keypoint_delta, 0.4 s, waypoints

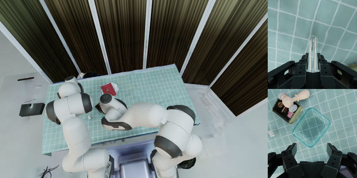R -203 1025 427, -10 99 12, 98 12 -14, 67. L -476 1172 591, 10 98 -19, 90 0 43, 19. Camera 1216, -1 84 54, 100 1 0

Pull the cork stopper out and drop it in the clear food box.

R423530498502502483491497527 L486500458489501502528501510
